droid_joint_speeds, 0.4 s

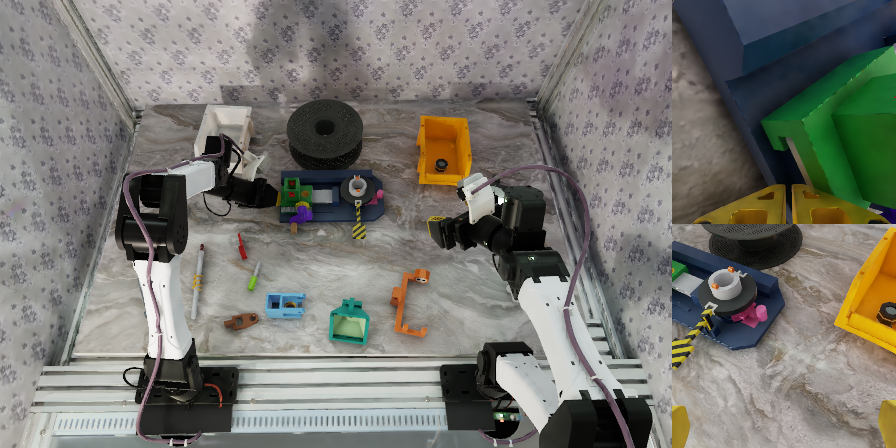R joints 1 52 36 -19 -25 -16, 294 -229 189, 74 42 -53, 49 -87 -1, 80. L joints -6 126 81 -29 47 8, 431 150 21, 13 -73 -67, -38 -66 65, 0. Camera -161 -6 947, 49 1 -87, -1 -100 -1

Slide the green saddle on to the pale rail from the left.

[0.00, 0.00, 0.00, 0.00, 0.00, 0.00, 0.14, 0.01, 0.00, -0.01, 0.00, 0.00, 0.01, 1.00]
